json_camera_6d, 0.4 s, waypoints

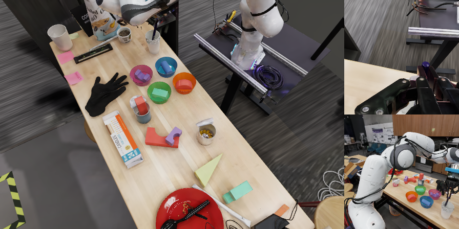R -84 -467 1097, 54 -7 84, 66 65 -37, 9. Camera 962, -1 -46 -89
{"arm": {"position": [-0.084, -0.467, 1.097], "rotation": [0.517, -0.755, -0.403, 0.660, 0.652, -0.373], "gripper": 0.009}}

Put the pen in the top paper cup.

{"arm": {"position": [-0.090, -0.465, 1.122], "rotation": [0.519, -0.746, -0.417, 0.664, 0.659, -0.352], "gripper": 0.000}}
